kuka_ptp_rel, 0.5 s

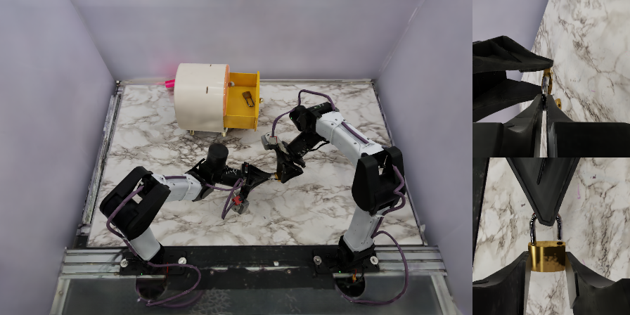R joints 21 106 86 -78 -46 -81, 250 -103 127, -36 64 -68, 93 24 -27, 37. L joints -41 96 39 38 58 82, 234 -56 133, -17 -97 -18, -37 24 -90, 5. Camera -154 49 962, 49 -1 -87, -1 -100 0

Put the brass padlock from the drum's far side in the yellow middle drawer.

R: GRIP(0.0)
L: PTP_REL {A1 0.25, A2 0.18, A3 0.24, A4 0.42, A5 0.12, A6 0.00}
L: GRIP(0.0)
